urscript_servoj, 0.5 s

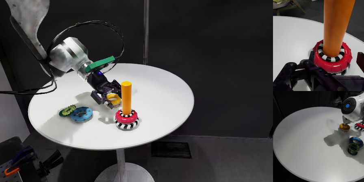R joints 18 27 4 -119 -64 110 -34, 549 6 90, 16 -83 -53, -98 -20 1, 77. Camera 186 -479 482, 61 63 -49, 72 -70 -1
servoj([0.3119, 0.4747, 0.0669, -2.0838, -1.1223, 1.9245, -0.5955])
rq_move(33)

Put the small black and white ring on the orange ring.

servoj([0.2846, 0.5190, 0.0072, -2.0847, -1.1815, 2.0021, -0.5784])
rq_move(32)
